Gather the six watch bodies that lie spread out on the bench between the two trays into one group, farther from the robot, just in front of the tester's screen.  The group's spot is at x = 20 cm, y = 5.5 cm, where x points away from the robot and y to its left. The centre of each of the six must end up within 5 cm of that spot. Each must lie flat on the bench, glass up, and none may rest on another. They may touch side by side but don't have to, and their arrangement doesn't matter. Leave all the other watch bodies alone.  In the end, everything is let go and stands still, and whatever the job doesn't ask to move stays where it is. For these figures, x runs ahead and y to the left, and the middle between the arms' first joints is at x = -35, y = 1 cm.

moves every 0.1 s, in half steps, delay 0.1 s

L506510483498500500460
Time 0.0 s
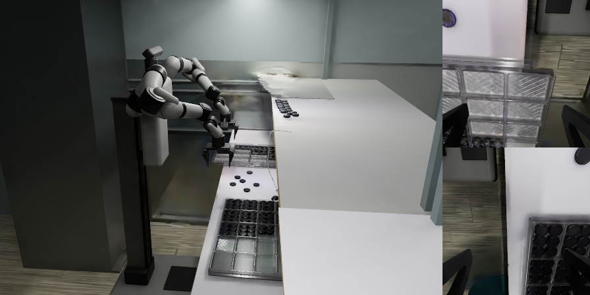C520 R495667647502600500599498490089e434581598 L504666738502600501400502509089e455581796

L515520474496498500460
L531542436490500501469
L541558413486500503489
L541568393482502504500e571582446
L541568391480502504500e562580441
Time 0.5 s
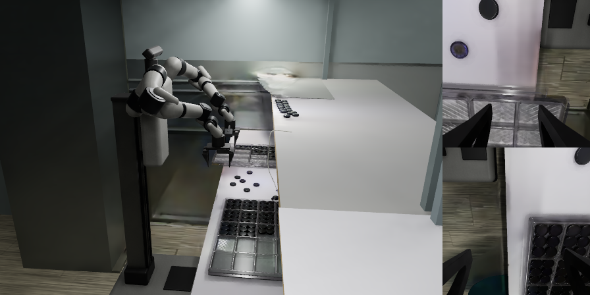C520 R495667647502600500599498490089e434581598 L510675724500600493401501510044e464591791

L542560401484502502500
L534554408484502504500
L525538435488502501500
L520524462492500499500
L512510485
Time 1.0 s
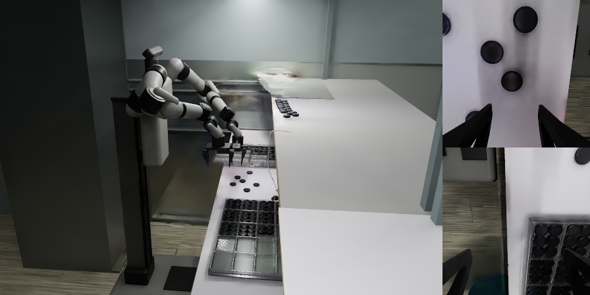C520 R495667647502600500599498490089e434581598 L517688701497598480401499512044e474608779

L510504503
L509500507
L509500507
L509500507
L509500507
L507500505
L504500504
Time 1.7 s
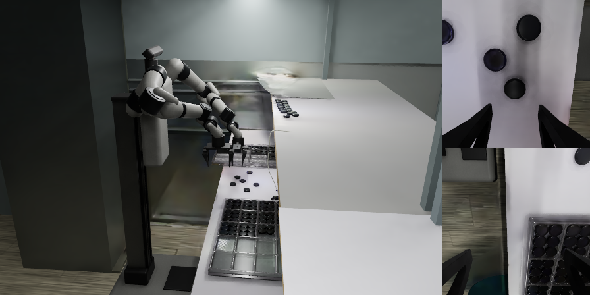C520 R495667647502600500599498490089e434581598 L518689701497598480401500511044e475610778

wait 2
L502528502502500500507
L500558504502500500507
L494572503
L485568494
L489548493
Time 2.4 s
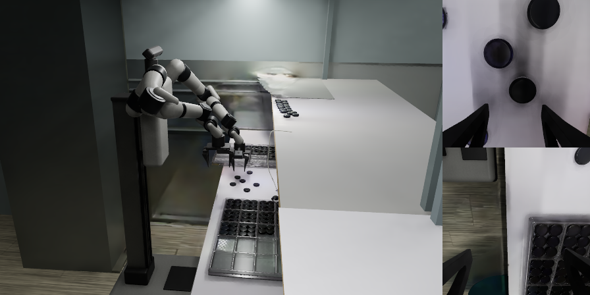C520 R495667647502600500599498490089e434581598 L521698704499598481401501510050e474614777

L489534495
L491520495
L493514495
L494508497
L494504497
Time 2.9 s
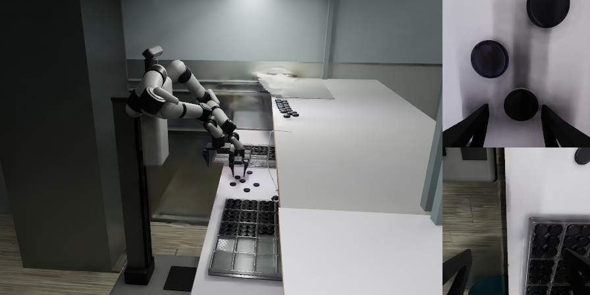C520 R495667647502600500599498490089e434581598 L520705703499598481401501510050e474617775

L494502497
L494502497
L494502497
L494502497
L496502498
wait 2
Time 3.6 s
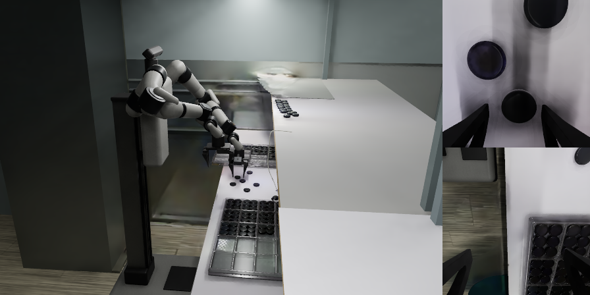C520 R495667647502600500599498490089e434581598 L520705703498598481401500511050e474618775

hold
L495500494498500500461
L493500491500500500461
L493500495500500502474
L496500496500500502484
L498478500500500500484
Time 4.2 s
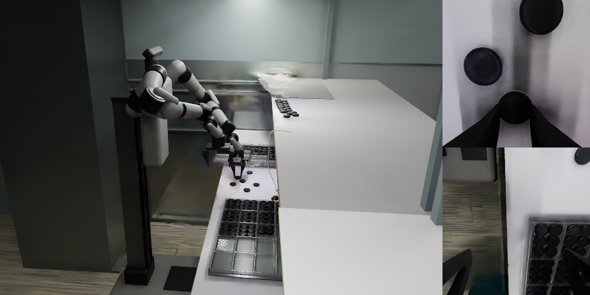C520 R495667647502600500599498490089e434581598 L519705702498598480401500511028e474618775

L498458502500500500484
L514462497500498500490
L539476504504496498490
L570490493503494494490
L594488476501496488490
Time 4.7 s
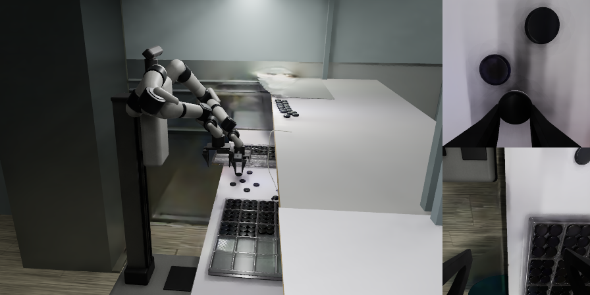C520 R495667647502600500599498490089e434581598 L522700700500598480401502511028e475616773

L607486464497496486490
L602490461497498486490
L603496465499498488490
L600496461499498488490
L594496462497498488490
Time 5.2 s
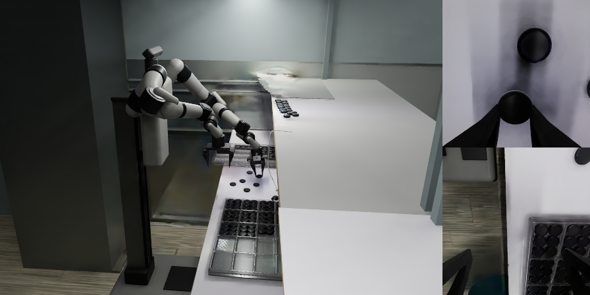C520 R495667647502600500599498490089e434581598 L551700693514597480402516507028e482619758

L583500463497498490490
L556506474497498492490
L534510480
L519512488
L508518497
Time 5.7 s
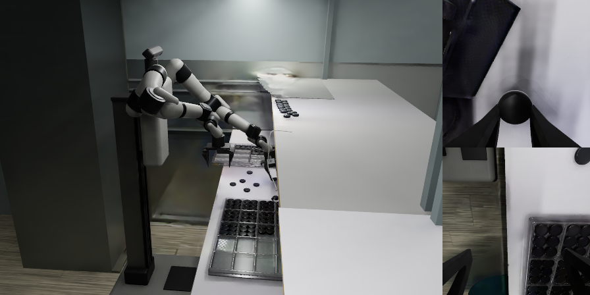C520 R495667647502600500599498490089e434581598 L564701688520596478403522506028e485620745

L502514500
L500512502
L504504502
L504500502
L504498502
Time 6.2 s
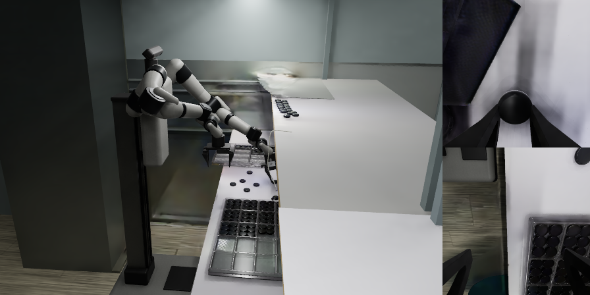C520 R495667647502600500599498490089e434581598 L564704687520596478403522506028e485621742

L504498502
L502498502
L502498504
L502500504
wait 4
L500500500502500500514
L500500500502500500513
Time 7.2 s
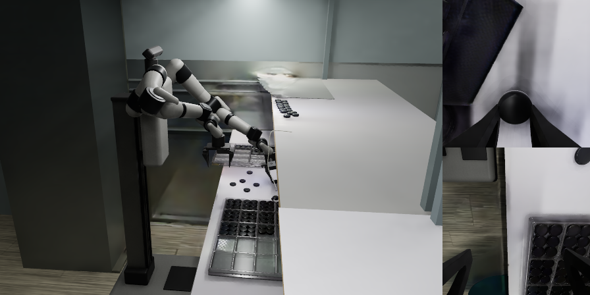C520 R495667647502600500599498490089e434581598 L565704687520595478403522506029e485621742

L500500502500500500510
hold
hold
hold
L500478498
L500458500
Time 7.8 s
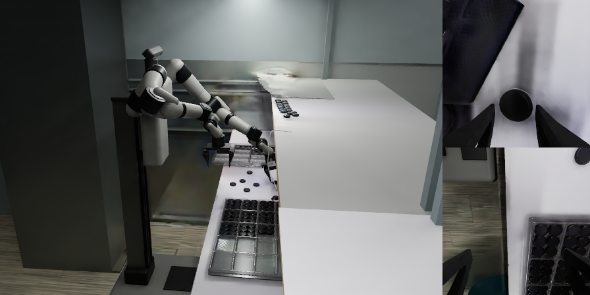C520 R495667647502600500599498490089e434581598 L565704687521595478403522506038e485620743

L483464494500502504500
L474478501503500508500
L437496493504502518500
L412500483503506526500
L411504481503506526500
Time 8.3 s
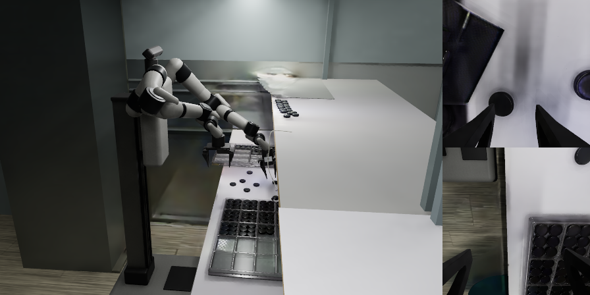C520 R495667647502600500599498490089e434581598 L553698682510597478401513509038e485618747

L422506486505504524500
L445510492504502516500
L463512494501502510500
L482510502501500506500
L490506505
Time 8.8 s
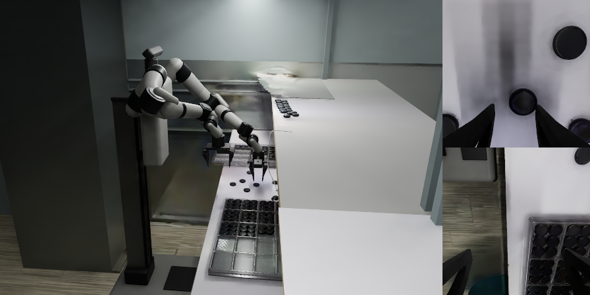C520 R495667647502600500599498490089e434581598 L542699680500598479401502512038e484619748

L492504505
L494504505
L492504503
L492502503
L496502502
hold
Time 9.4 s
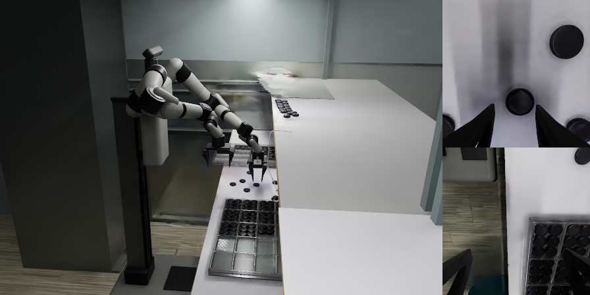C520 R495667647502600500599498490089e434581598 L542700680499598480401501512038e484619749

hold
hold
L496510498500500500512
L496520498500500500512
L498522498500500500507
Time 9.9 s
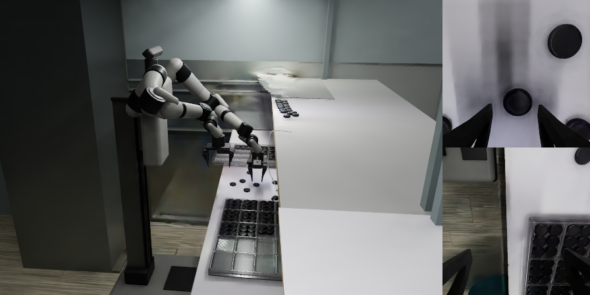C520 R495667647502600500599498490089e434581598 L540701680497598480401499511049e484619748

L504522500
L507510491
L507506489
L507502493
L508500495
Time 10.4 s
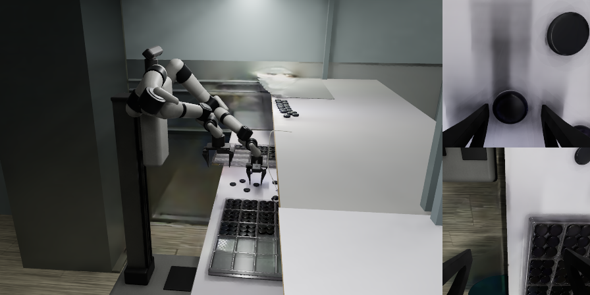C520 R495667647502600500599498490089e434581598 L540705681496598481401498511049e484621747

L508500497
L508500497
L508500495
L506500497
hold
hold
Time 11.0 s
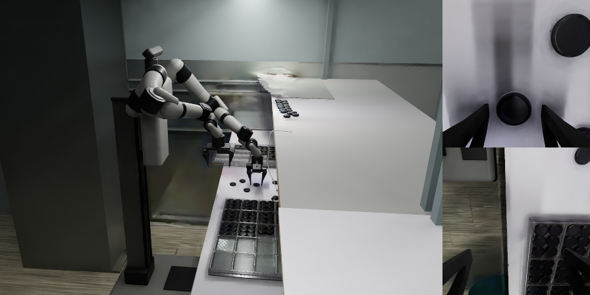C520 R495667647502600500599498490089e434581598 L540705681497598481401499511049e484621747

hold
L500500500500500500461
L500500500500500500461
L498500500500500500475
L498500500500500500483
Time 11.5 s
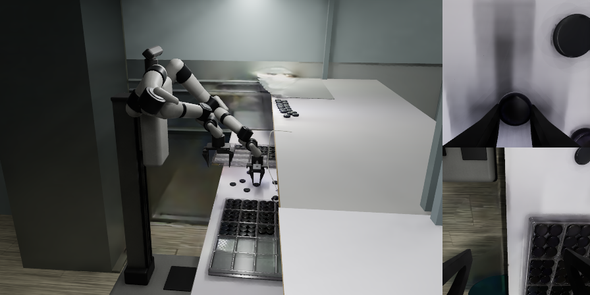C520 R495667647502600500599498490089e434581598 L541705681498598480401500511028e484621747

L498500500500500500483
L498500500500500500483
L500478500
L500458500
L528462517
L561480548502498498490
L568506557
